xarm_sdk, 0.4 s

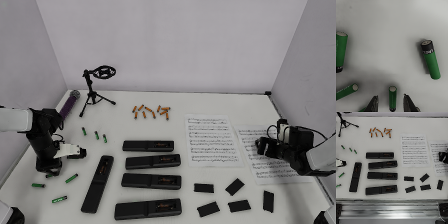R 378 -401 32, 81 5 -58, 5 99 16, 94. L 247 399 29, 2 6 -100, -93 -37 -4, 33. Camera -176 7 670, 76 0 -65, 1 -100 2
right.set_servo_cartesian([378.4, -400.7, 32.0, 164.9, 53.1, 164.8])
right.set_gripper_position(850)
left.set_servo_cartesian([246.9, 398.9, 28.9, -177.8, 2.9, -68.4])
left.set_gripper_position(296)

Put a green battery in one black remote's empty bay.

right.set_servo_cartesian([378.5, -400.7, 32.1, 164.9, 53.2, 164.8])
left.set_servo_cartesian([248.6, 399.3, 15.1, -179.1, 3.9, -68.3])
left.set_gripper_position(289)
